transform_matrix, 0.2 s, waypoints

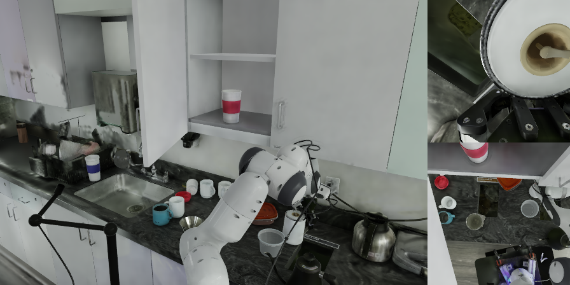R 618 -299 69, 6 -10 -99, 89 45 1, 21. Camera -708 -267 887, 90 30 -31, 31 -95 0
matrix: -0.450 0.891 0.059 0.618 0.885 0.454 -0.101 -0.299 -0.117 0.007 -0.993 0.069; gripper: 0.021

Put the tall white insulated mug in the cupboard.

matrix: -0.218 0.976 0.024 0.593 0.969 0.219 -0.111 -0.295 -0.114 -0.001 -0.994 0.073; gripper: 0.000
